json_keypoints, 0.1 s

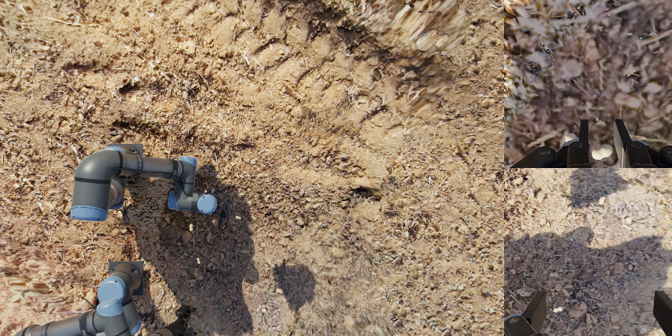R 379 -329 456, 47 3 -88, 1 -100 -2, 87. L 403 92 71, -4 -4 -100, -33 -94 5, 23. Camera 562 250 1991, 2 0 -100, 100 0 2
{"right": {"points": [323.5, -332.2, 561.6, 379.0, -275.5, 456.9, 379.9, -382.6, 454.2]}, "left": {"points": [408.5, 95.7, 190.7, 396.1, 71.3, 71.9, 410.5, 111.8, 69.9]}}

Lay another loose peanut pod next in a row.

{"right": {"points": [323.5, -332.2, 561.7, 379.0, -275.5, 456.9, 380.0, -382.6, 454.3]}, "left": {"points": [340.5, 124.6, 178.6, 331.6, 94.7, 60.7, 346.9, 135.1, 57.2]}}
